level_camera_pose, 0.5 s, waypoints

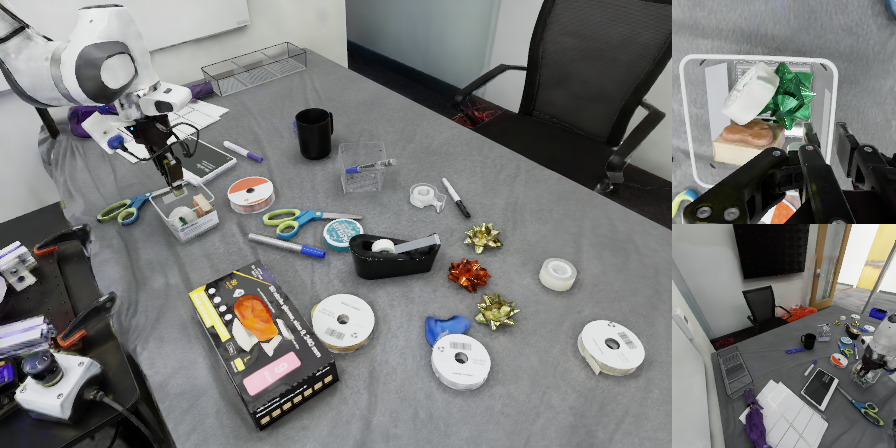R -362 535 725, 6 100 -8, -62 10 78, 19. Camera 608, -4 67 74, 100 5 0
R410634431506600492438510578019

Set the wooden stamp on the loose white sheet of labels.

R418624426515597481439524576036
